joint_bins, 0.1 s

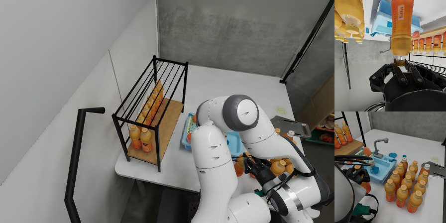R joints 29 50 -83 -167 114 59 -156, 350 -160 306, 90 37 -23, -37 93 2, 32. Camera -149 173 1152, 65 9 -76, 13 -99 0

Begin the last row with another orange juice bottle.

117 132 135 131 131 126 127 0
